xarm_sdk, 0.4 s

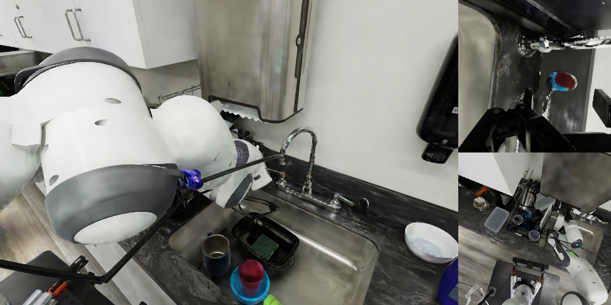R 741 -174 264, 79 18 -59, 60 1 80, 67. Camera 75 -471 742, 73 46 -51, 52 -85 -4
arm.set_servo_cartesian([740.9, -173.9, 264.4, 126.3, -5.6, 98.6])
arm.set_gripper_position(646)

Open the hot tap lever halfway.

arm.set_servo_cartesian([742.1, -172.6, 264.7, 126.3, -5.3, 98.6])
arm.set_gripper_position(648)
